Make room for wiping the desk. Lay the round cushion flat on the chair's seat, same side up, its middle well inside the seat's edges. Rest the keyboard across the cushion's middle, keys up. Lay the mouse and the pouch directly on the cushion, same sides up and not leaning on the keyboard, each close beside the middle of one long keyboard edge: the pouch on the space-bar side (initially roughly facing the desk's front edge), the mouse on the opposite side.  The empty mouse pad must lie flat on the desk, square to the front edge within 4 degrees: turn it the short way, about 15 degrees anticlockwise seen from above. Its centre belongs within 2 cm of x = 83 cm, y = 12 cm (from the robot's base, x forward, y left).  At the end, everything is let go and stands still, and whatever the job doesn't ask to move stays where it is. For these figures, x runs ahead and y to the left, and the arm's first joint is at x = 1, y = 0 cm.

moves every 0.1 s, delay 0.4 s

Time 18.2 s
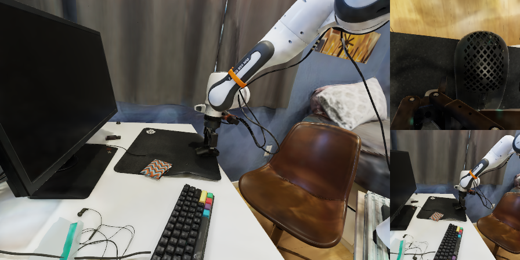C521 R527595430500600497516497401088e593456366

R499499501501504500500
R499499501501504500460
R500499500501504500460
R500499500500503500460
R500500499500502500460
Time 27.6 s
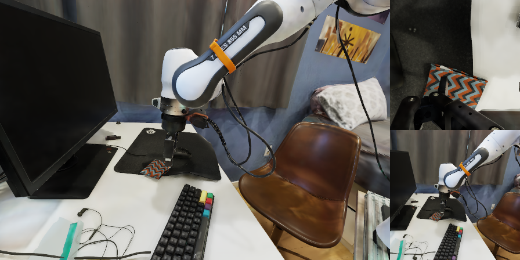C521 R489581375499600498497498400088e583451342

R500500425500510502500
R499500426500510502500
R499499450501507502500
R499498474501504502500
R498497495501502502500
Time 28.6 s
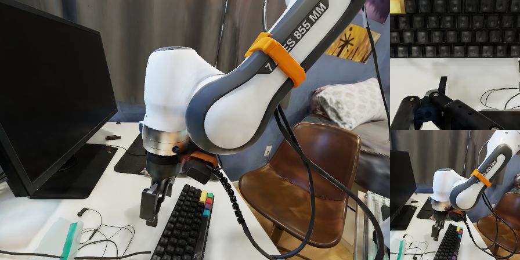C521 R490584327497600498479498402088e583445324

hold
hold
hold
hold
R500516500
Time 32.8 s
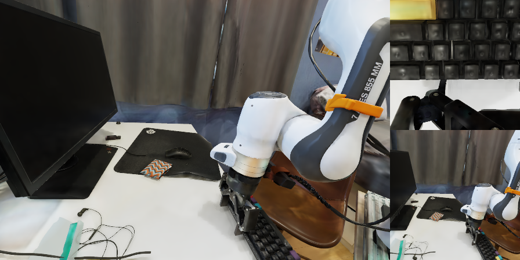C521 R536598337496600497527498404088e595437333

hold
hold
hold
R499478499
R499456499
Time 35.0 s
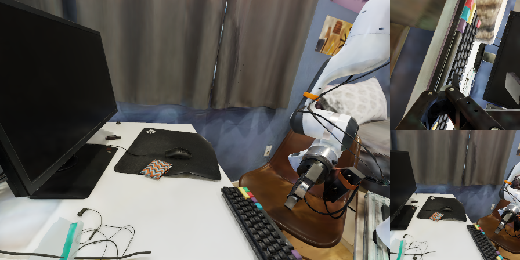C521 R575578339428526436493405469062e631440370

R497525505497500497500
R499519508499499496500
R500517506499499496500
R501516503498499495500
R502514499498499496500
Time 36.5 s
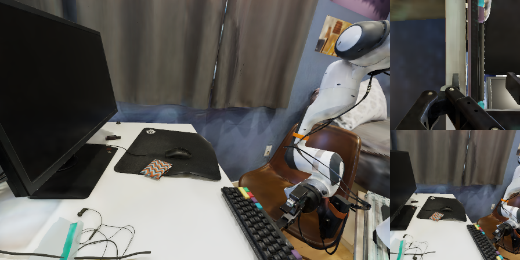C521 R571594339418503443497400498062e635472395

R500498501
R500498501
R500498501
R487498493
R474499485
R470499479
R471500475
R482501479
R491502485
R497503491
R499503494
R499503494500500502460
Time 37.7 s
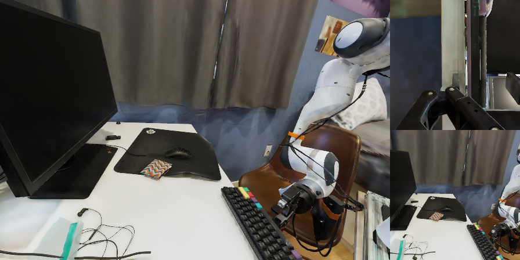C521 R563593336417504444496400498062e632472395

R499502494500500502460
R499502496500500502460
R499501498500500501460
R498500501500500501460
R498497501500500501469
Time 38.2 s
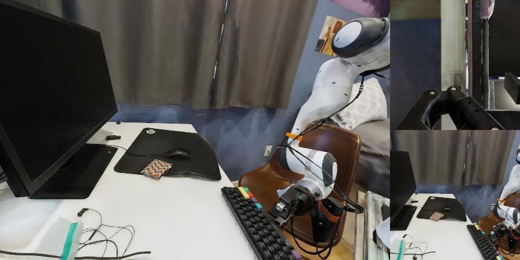C521 R562593334418504443496400498054e630472395

R498497501499500501470
R498497501499500501470
R498497501499500501470
R498497501
R498497501
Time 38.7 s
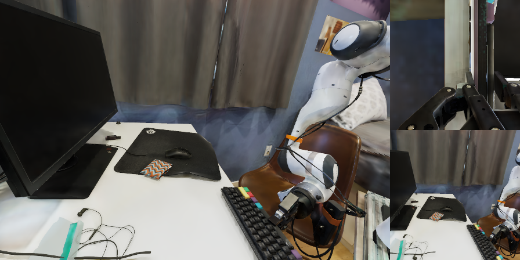C521 R562594333418504443497400498030e630474395

R499498501
R499498501
R499481503
R498463506
R493461530499502500490
R489463553500504500472
R486469571500506500472
R483475581500507500472
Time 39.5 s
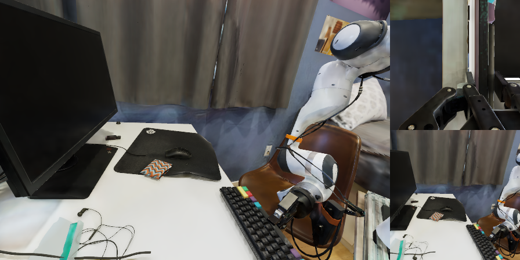C521 R561593333418503443498400498029e631473395

R482480583499507500490
R480483582499507501490
R479485581498507501490
R478486582498507502490
R477487583498508502490
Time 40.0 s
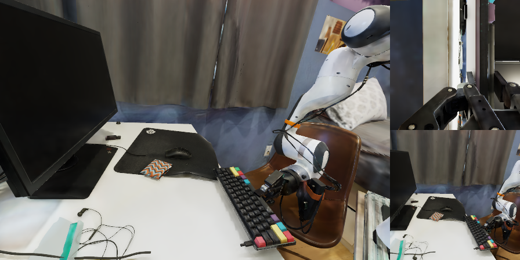C521 R556587354415504448497400497028e633465392

R477488583498508503490
R479496577497508503490
R480502570497507503490
R486513547497505503490
R491521527497503504490
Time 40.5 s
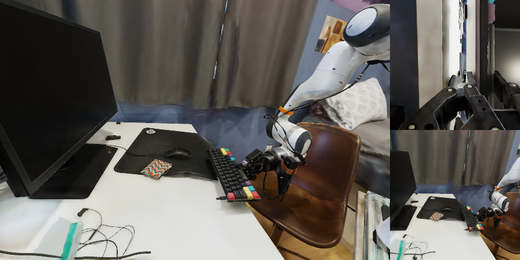C521 R548585385411506456495400496028e634465392

R494523511497502504490
R497521504497501503490
R498512503498500503490
R499505504
R500504504500500500532
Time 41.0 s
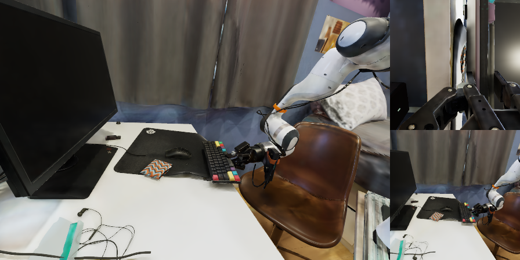C521 R543589405408506462495400497028e634472395

R501503504501500499532
R501503504501500499532
R501503504501500499523
R501504503500500499515
R502504500500500499507
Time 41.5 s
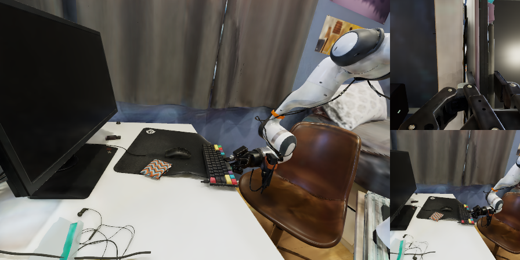C521 R542592404407502462498400499032e634478397

R501504498
R500503498
R500502499
hold
hold
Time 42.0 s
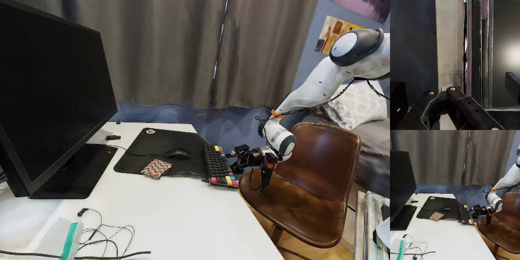C521 R543593406407503462498400498060e634478397

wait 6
R519498507
R537496514
R545473504505494495500
R545450490510488490500
R529433463514483485500
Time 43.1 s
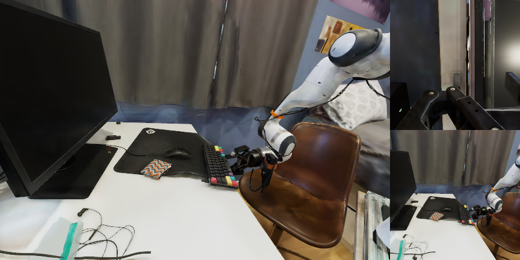C521 R543593405407503462497400499060e633478397

R515423438516481481500
R500439413515482480460
R492460396515484479460
R489479387514486481460
R489489388513489483460
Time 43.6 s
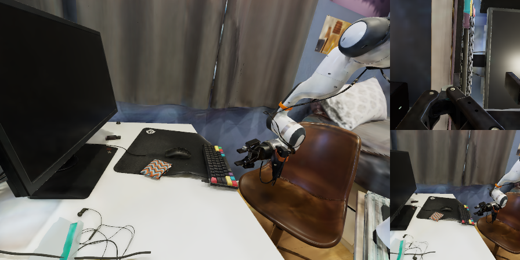C521 R555583406411509456494401492060e635467392

R491493392513491485461
R493495397515491486470
R494495400516490486479
R495494402516490487488
R495494404516490487500
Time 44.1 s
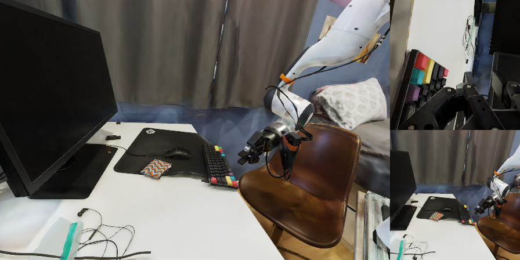C521 R546569372424529442481405477025e626440370

R496494407516490487500
R496495410516490486500
R496495412517490487500
R495495414517491487500
R493495416517491488500
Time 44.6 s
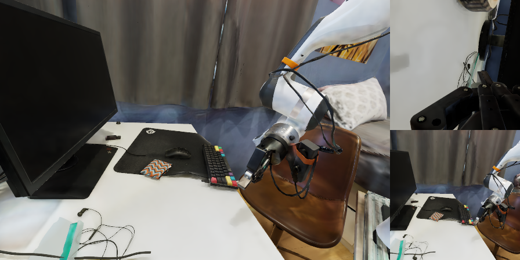C521 R537566333435543437474410465000e619429347

R496498419516492488500
R495500422515492490500
R502506426514493491500
R508512429514493491500
R515518431513493491500
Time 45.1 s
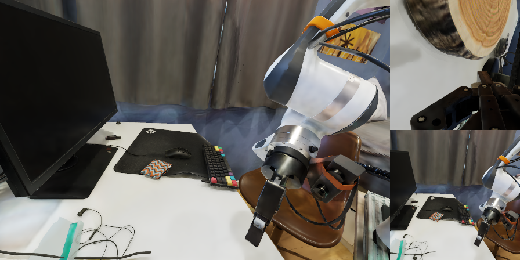C521 R531564294452559435468419450000e618424325

R518522431511493491500
R512518454508496493500
R505514477506498495500e472512506
R499510498504500498500e484507504
R496506508504501499500
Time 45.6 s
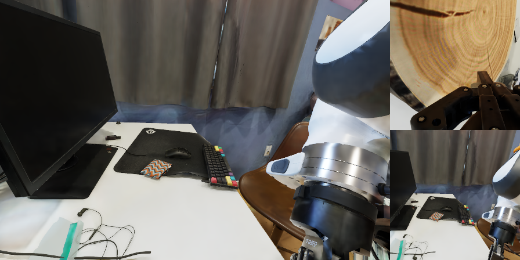C521 R534565263466572440467431436000e616425318

R497504510505501500500
R498503509505500501500
R499502506505499501500
R500501504503499501500
R500501502
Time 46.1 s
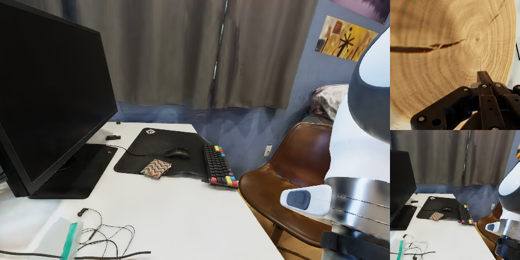C521 R537568253472575440465434434000e607428320

hold
hold
hold
hold
hold
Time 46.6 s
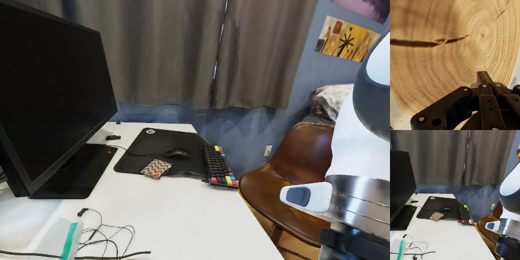C521 R536569254471577443465436431000e607428319

hold
R507508492
R514516483
R513523484
R508527488
R501526495
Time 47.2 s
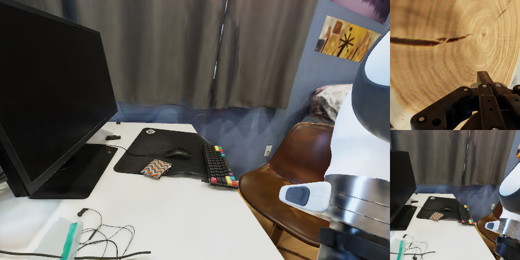C521 R536569254471577443466437431000e606429319

R497523499
R496516499
R497508498
R498504508
R499504519
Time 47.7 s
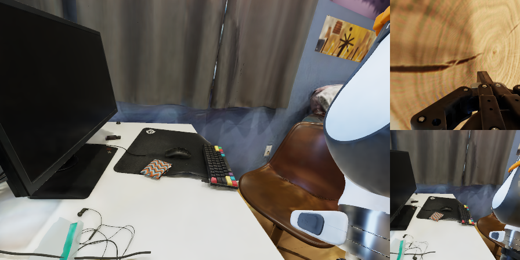C521 R541577251472577443467437430000e601432318

R499504532
R499504544
R500504553499502498500
R503504559500502498500
R503504561500503497500e519490514
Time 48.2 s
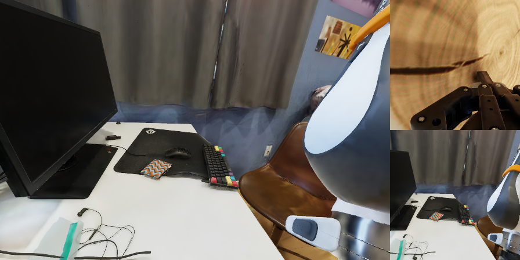C521 R540579252472577443468437430000e598433319

R504504561500503497500
R504504561501502497500
R504504562501502497500
R506504562501502497500
R509504562500503497500
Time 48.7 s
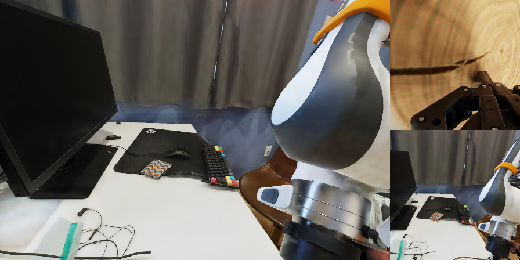C521 R534579266471576442469435431000e600432325

R513504561500503496500
R516504560500502496500
R520504559500502496500
R524504558500502496500
R529504557500502496500
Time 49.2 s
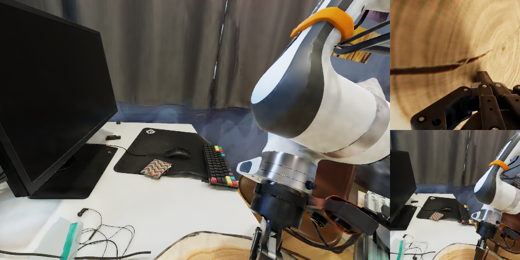C521 R529579285470576443469435430000e603431330

R533504555500502496500
R537504551500502496500
R540504547500502496500
R542504541500501497500
R543504536500501497500
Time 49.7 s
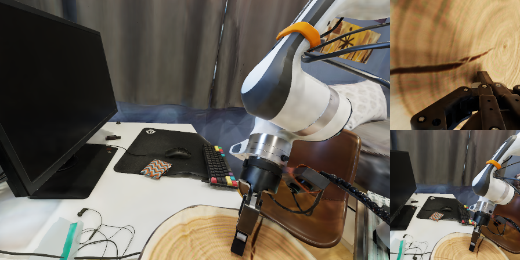C521 R530579305470576443469435430000e607430334

R543504533
R544504531
R537504521
R531504512
R526504504
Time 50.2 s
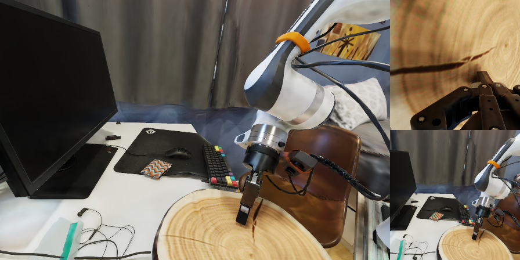C521 R536579321469577443467436431000e611428337

R523504500
R523504500
R523504500
R522504500
R522504500
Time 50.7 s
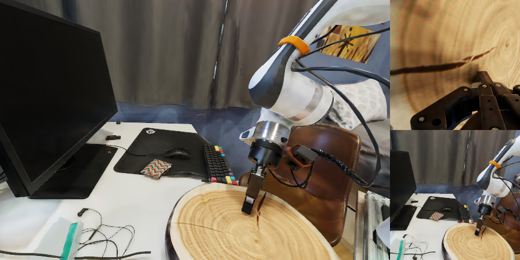C521 R541579328469577444467436431000e614427337

R522504500
R522504500
R522504500
R522504500
R522504500
R500500500500500500500
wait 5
R505482504499500500500
R509463508498501501500
R533458520490505507540
R557458529482510512540
R580466536476513517540
R590474538472515520540
R580490531469516524540
R566504525467517526540
R542527516465517527540
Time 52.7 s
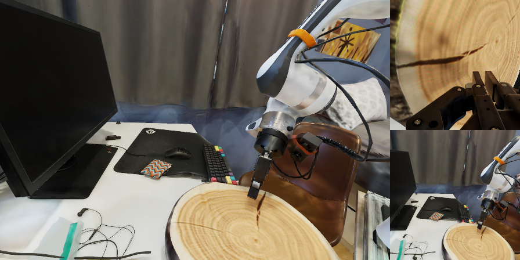C521 R548571335462570439468428438016e621425337

R521530508472512521540
R508544507472511521534
R500534504478507517526
R495537502482506515517
R493539501485505513509
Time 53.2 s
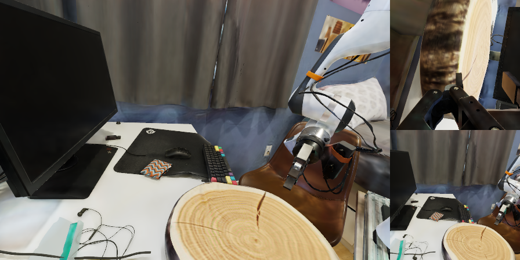C521 R576570347434534433481406472058e629432357

R493526501490504510500
R493513502493503508500
R494499504495502506500
R494491506496502505500
R494487507497502504500
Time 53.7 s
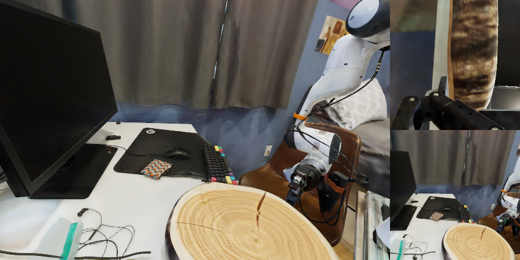C521 R577586347426509434493400493088e629457387

R495486505497502504500
R497489503498502503500
R498492502
R499495501
R499497500
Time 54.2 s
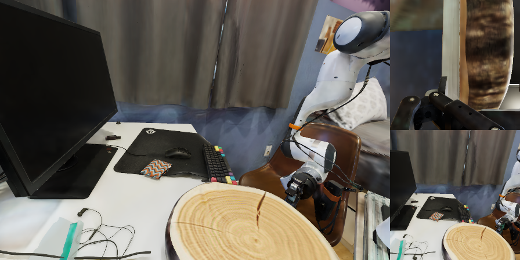C521 R576590347425504434497400497088e629466392

R500498499
R500498499
hold
hold
hold
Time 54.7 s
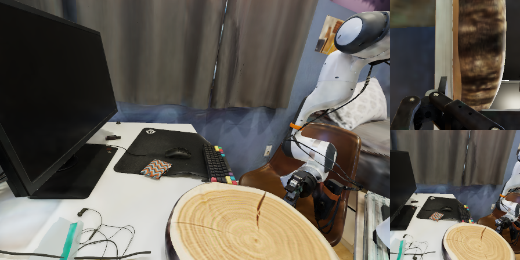C521 R576588348423501436500400499088e630466392

hold
hold
hold
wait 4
R500502500
R488503490
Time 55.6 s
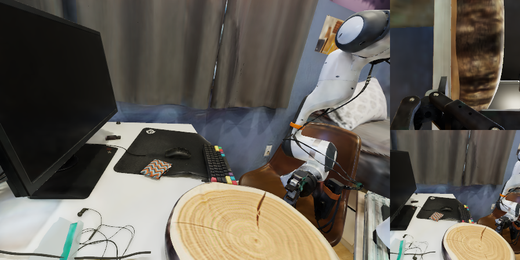C521 R576587348423501436500400499088e630466392

R477504480
R466505471
R460508466
R465509470
R472510475
R483510485
R490510492
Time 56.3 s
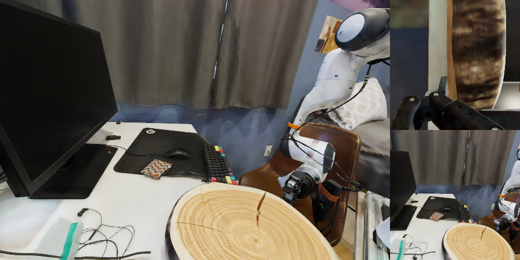C521 R570586344424500436500400500088e628466391

R494509496501502500460
R495509498501502501460
R495509498501502501460
R495508498501502501460
R495506498501502501460
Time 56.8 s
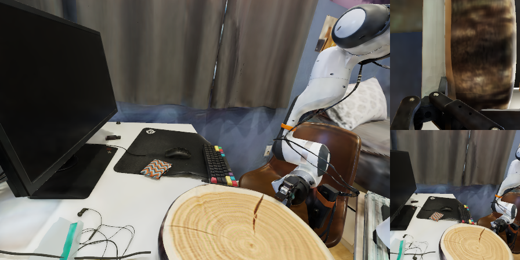C521 R563586337425501434498400500086e623466390

R496505499501501501460
R497504500501500501460
R498503501501500500460
R499502502
R499502502
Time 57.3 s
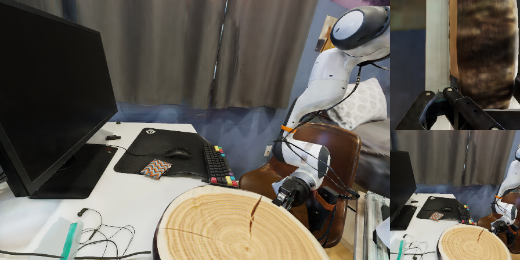C521 R562588336424501435498400500065e623467391

R500501501
hold
R501484501
R501467501
R505447514501494498490
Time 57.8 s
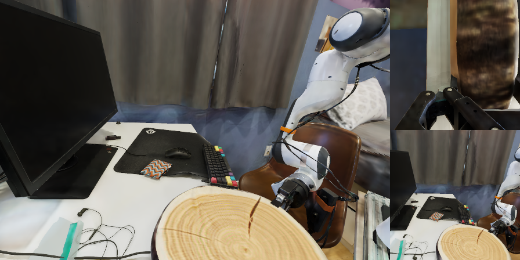C521 R561588336423501436499400499065e622467391

R509429525502488497490
R513422544503477496490
R516423556505468495490
R512438562505462494490
R507454562505459494490
R502468559503457495490
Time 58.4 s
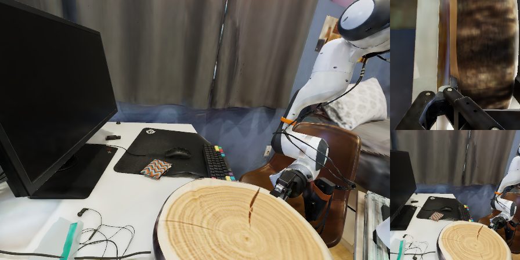C521 R561581341427504432498400496065e623459386

R501479557501456495490
R502486557500456495490
R504492559499456494490
R509495560499457494490
R513496561499457494490
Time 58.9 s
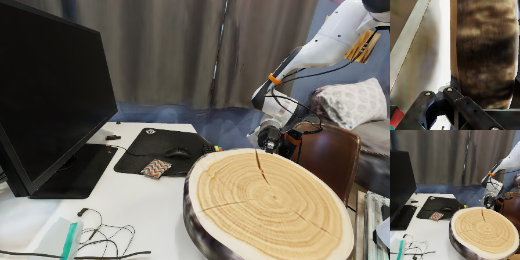C521 R562562364465517408499402482065e620448377

R518497560499457495490
R521497559500458495490
R524498556500458496490
R526498553500458496490
R530498547499458496490
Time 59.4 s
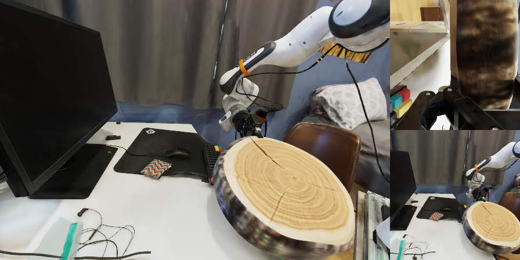C521 R562559382520524405509403477065e607464383

R533497542498459495490
R538497536498459494490
R543495531497460493490
R549496526497459493490
R555497522498459493490
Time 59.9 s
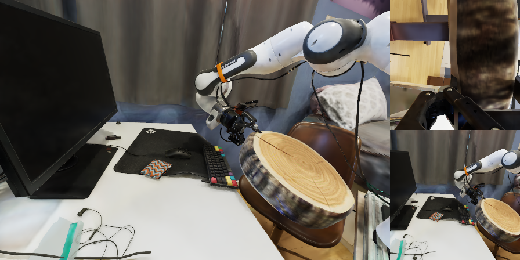C521 R569561399567528431521404481065e594480382

R563496519499458493490
R568494516499457493490
R576495512500456492490e528431483
R581497509500455492490e531434482
R586503506501455492490
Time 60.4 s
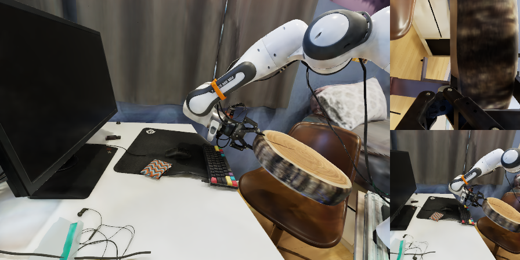C521 R579568409593524474524403494065e588478375

R589508505502456493490
R587524505503458493490
R584540504502460493490
R571557507503469495490
R556570509503477496490
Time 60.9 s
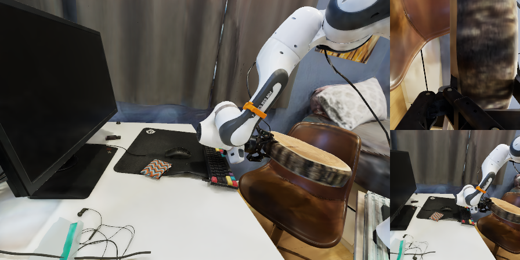C521 R598575414595517527517401505065e592464371

R538578511503484497490
R526582513504488497490e473586514
R515581513505492497490e474589508
R508580513505495497490
R503578513505497498490
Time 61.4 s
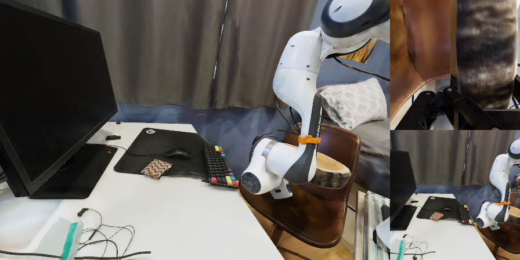C521 R624595414576513563508401510065e592468374

R503577513505498498490
R505554513505498498490
R506531513504499498490
R506511512504499499490
R504498513504499499490
